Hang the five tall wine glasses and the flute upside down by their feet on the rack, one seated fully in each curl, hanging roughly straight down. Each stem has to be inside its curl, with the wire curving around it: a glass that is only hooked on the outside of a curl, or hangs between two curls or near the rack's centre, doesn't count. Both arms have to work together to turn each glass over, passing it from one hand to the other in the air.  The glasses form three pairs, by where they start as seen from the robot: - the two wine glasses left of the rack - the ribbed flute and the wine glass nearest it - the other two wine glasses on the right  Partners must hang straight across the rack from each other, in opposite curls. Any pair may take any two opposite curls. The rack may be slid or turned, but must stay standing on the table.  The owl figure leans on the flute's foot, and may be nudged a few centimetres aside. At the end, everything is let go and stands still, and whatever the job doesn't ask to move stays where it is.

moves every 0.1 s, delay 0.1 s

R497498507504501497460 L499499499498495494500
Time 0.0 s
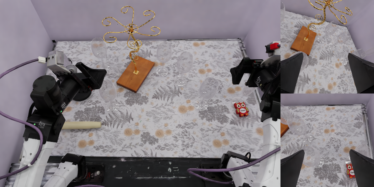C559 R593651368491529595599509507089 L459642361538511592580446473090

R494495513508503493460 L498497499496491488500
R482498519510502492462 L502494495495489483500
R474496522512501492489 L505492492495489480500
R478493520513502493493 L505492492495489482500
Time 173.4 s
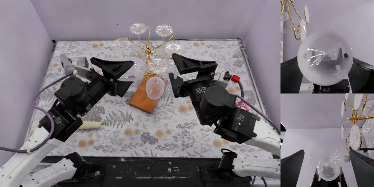C559 R525626353478499598499600500090 L492628351561499579499400500075

hold
R500501500500500500466
R500501500500500500466
R500501500500500500475
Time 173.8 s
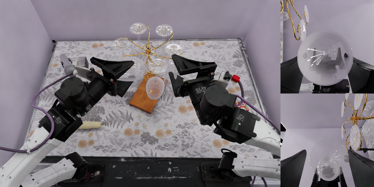C559 R525626353478499598499600501075 L492627351561499579499400500075

R500500500499500501488
R500501500499500501488
R500500500499500501488
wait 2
L500501500500500501515
L500501500500500501515
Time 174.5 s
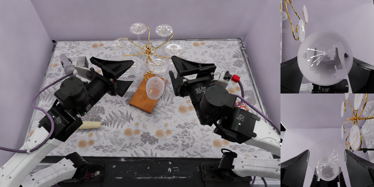C559 R525626353478499598499600501069 L492627351561499579498400500075

L500501500500500501514
L500504501
L501505501
R500498500 L501505501
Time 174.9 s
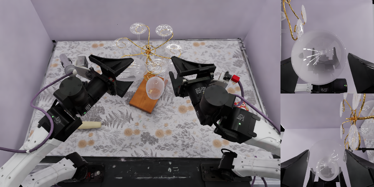C559 R525627353478500598500600499069 L492626351561498579498400499089

R500498500 L501505500
R500498500 L500507501498500502500
R500498500 L500509501497500503500
R500498500 L495514495496499504500
R500498500 L490518488494499505500
R500498500 L480520477494498506500
R500498500 L472520470495498506500
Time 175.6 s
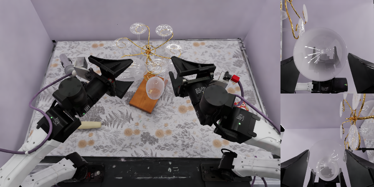C559 R525627353478501598500600499069 L490626348562499579499400500089

R500498500 L469518475497495507500
R500498500 L469520487498491508500
R499499499501500499490 L472523504499486511500
R498500499501499498490 L475526517498483513500
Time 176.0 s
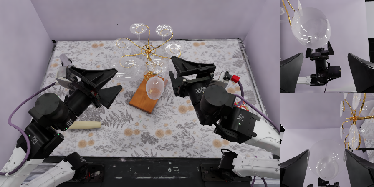C559 R525627353478500598499600499069 L481622339560494580497400495089

R496503498502496492490 L471524523499479514500
R493505497502494486490 L465520525500477514500
R491506496504490480490 L465516523501478512500
R491505496505489476490 L467513520500480511500
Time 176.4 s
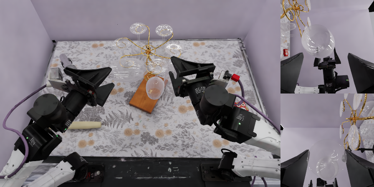C559 R525627353477500597504600501069 L475625343547497588507400493089

R492505496506487472490 L476511514499485508500
R492505495507486471490 L482510510498489506500
R491506495508485470490 L488509506498493504500
R490507494508485469490 L491508504498495503500
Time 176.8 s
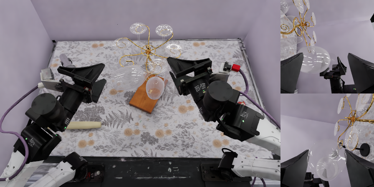C559 R523626353467500595526596509069 L469625347536497593512401492089

R489507494509485469490 L493508503497496503500
R488505495510486470490 L494508502497496503500
R487506496510486471490 L494508502497496503500
R487507497510486471490 L494509503497496503500
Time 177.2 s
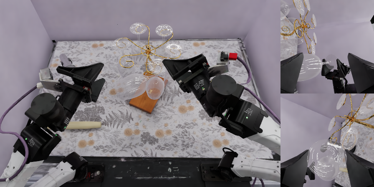C559 R521626353458502591547586520069 L468625347535497594513401492089

R486506497511486472490 L496509502497497502500
R486505497511486473490 L497506501
R483505497512486473490 L499504501
R480504497512486473490
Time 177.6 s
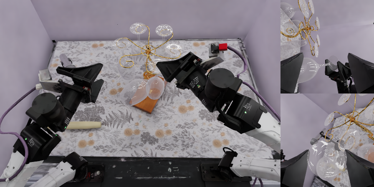C559 R518626353450504586561573532069 L467627348533500595515401494089

R476504498512486473490
R473505499512486474490
R465505499512485474490
R459506499512484475490
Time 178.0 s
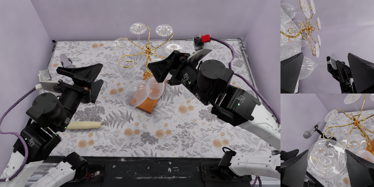C559 R510626355442509581572552546069 L467628348532500595515401495089

R453506499512482476490
R452507499512481478490
R465507498510484483490
R468508499512483484490
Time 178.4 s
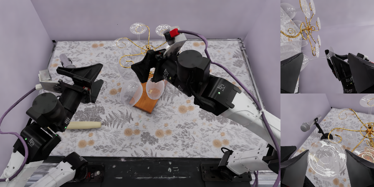C559 R497628358434513574573535559069 L467628348532500595515401495089

R469508500513481485490
R476503499511484489490
R475506501512484489490
R479507503512485490490
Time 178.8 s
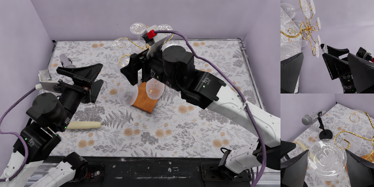C559 R488633358426519564567519572069 L467628348532500595515401495089

R482503504513486492490
R485502506512488494490
R488501505510489495490
R490499504509491497490
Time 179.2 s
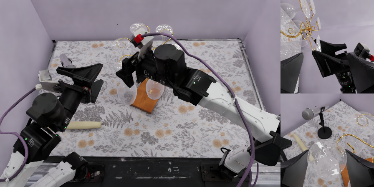C559 R484636360421521558561510579069 L467628348532500595515401495089

R492499504508492497490
R493498503507493498490
R495498503505495499490
R497498504504497500490
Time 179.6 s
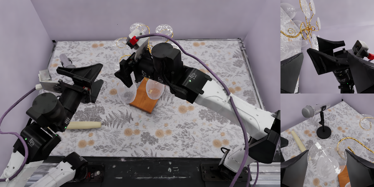C559 R482638362419522555557505582069 L467628348532500595515401495089

R497499505503498500490
R498498504
R498498503
R498497502503498500490
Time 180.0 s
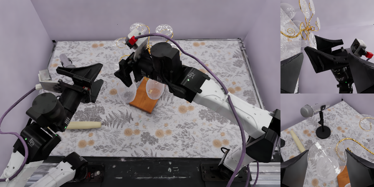C559 R481639363419522555557504582069 L467627348532500595515401495089

R499496501503498500490
R499495500503498500490
R499495500503498500490
R499495500
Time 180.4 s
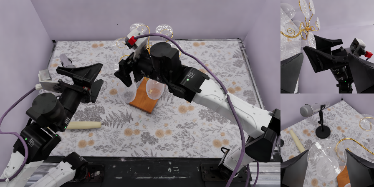C559 R481640363419522555557503582069 L467627348532500595515401494089

R499495500
R499496500
R500498500
hold
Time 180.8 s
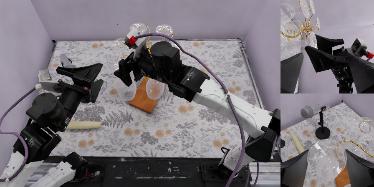C559 R481638363418521554556502583069 L467627348532500595515401494089

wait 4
R505499501499502501490
R510497503500503502490
R515498504500504502490
R520500505500504502490
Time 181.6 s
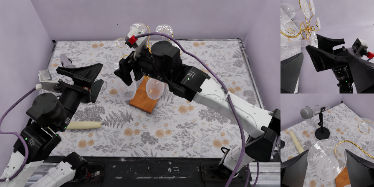C559 R482638365419520555556502583069 L467628348532500595515401495089

R524503504499505500490
R526504503498505500490
R525502504498505500490
R524505504497505499490
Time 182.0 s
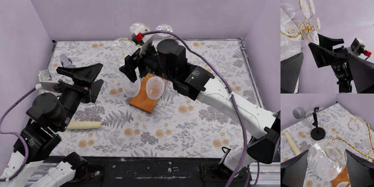C559 R486638368421519558560502580069 L467628348532500595515401495089

R519508509497505498490
R514510511496505497490
R511512512495505496490
R508512513495504496490
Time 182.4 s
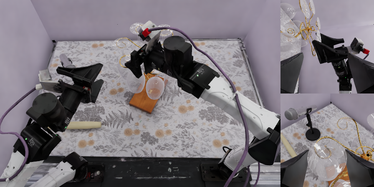C559 R492637372425519563564502577069 L467628348532500595515401495089

R504511514495504496490
R502511515495504496490
R499510514495503495490
R497509513494502495490
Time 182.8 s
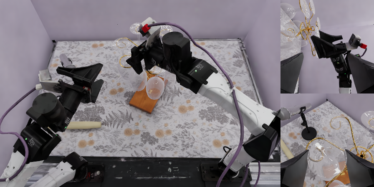C559 R492639377427522564566502575069 L467628348532500595515401495089

R495508512494502496490
R493509510494501496490
R488509504494500497490
R483508500494498497490
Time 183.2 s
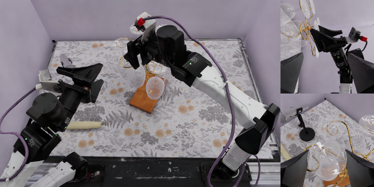C559 R489639381428525565567502574069 L467628348532500595515401495089

R481507497495498498490
R480505495495497499490
R479503492497497500490
R479500490498497501490
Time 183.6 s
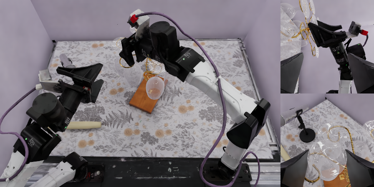C559 R484639384427527563566502575069 L467628348532500595515401495089

R481499488498497502490
R482499488499497502490
R487497486499497502490
R491493483500497503490
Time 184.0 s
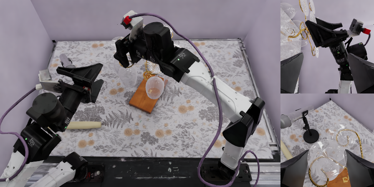C559 R479639381425526561564502577069 L467628348532500595515401495089

R493492483501497503490
R495492483501498504490
R498494482501498503490
R499494480501498503490
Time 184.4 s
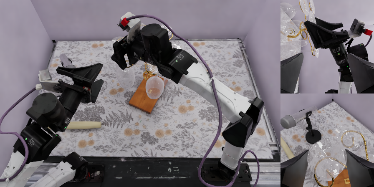C559 R478639380424525560562502578069 L467628348532500595515401495089

R501494478501498503490
R503493478501498503490
R507493479502498503490
R509493481501499503490
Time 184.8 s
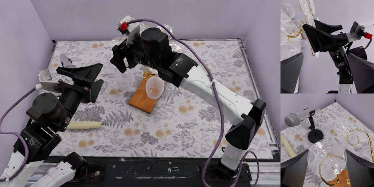C559 R477639377423524559561502579069 L467628348532500595515401495089

R514493486
R516493490501501502490
R517495492501502502490
R518497493
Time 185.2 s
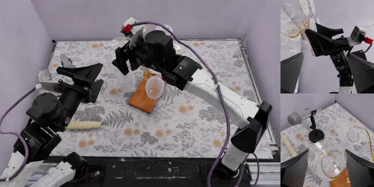C559 R479638374422523559560502580069 L467628348532500595515401495089

R518498496500503502490
R518498498500503502490
R515498499501503502490
R513500499501502502490
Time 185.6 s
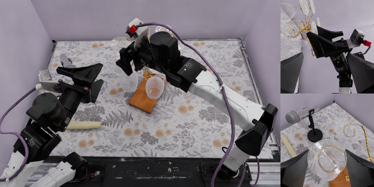C559 R483638374423522560562502578069 L467628348532500595515401495089

R509502498
R507505496499501501490
R506506495
R506507494499501500490
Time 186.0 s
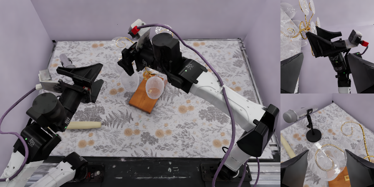C559 R484640375423521561562502578069 L467628348532500595515401495089

R505508494498501499490
R505507494
R505503494
R505503494
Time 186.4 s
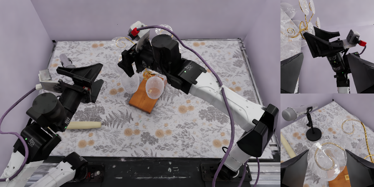C559 R484642375423522560562502578069 L467628348532500595515401495089

R506503494
R506503494
R505503494
R505502494
R504498496
R503498498
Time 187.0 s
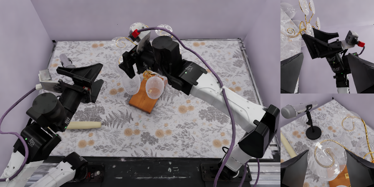C559 R485643374424523560562502578069 L467628348532500595515401495089

hold
R500502500
R499504500
R499504500
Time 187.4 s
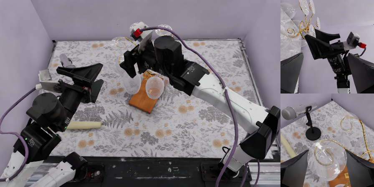C559 R486641374424522561563503577069 L467628348532500595515401495089

R499504500
R499503499
R499503499
R499503500
R499503500
R499503500
R499503500
R499503500
R499502500
R499502500
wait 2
R500501501500499500514
R500501501500500500514
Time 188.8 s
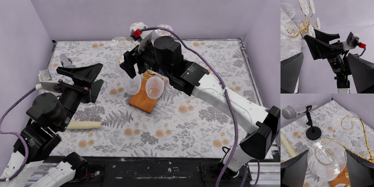C559 R486642374424522561563503577069 L467628348532500595515401495089

R500501500500500500512
R500501501
R500501501
R500501501
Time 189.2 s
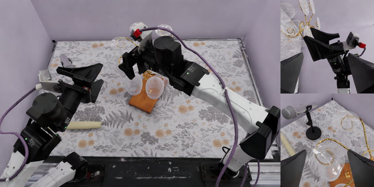C559 R486642374424522561563503577081 L467628348532500595515401495089

hold
R501505499499500498500
R502508498498499497500
R504500496497499496500
R507493494496500495500
R511482491497500496500
R514468489500499498500
